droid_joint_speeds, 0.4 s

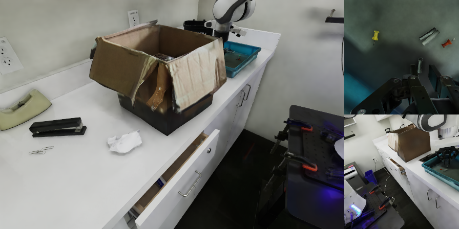R joints -16 34 -13 -96 10 129 -68, 602 -312 32, -1 0 -100, -55 84 0, 23. Camera 398 623 439, 35 -68 -64, -89 -45 -1

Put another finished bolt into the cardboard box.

[0.00, 0.07, -0.02, 0.01, 0.05, 0.05, 0.09, 0.73]
